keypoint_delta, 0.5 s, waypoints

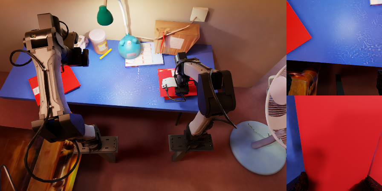R 192 839 480, 4 100 8, -5 -8 100, 58. L -279 575 465, 1 90 43, 100 -2 1, 94. Camera 884, 0 88 47, 100 0 0

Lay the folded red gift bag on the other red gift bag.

R513506509494502521495498497 L500500500
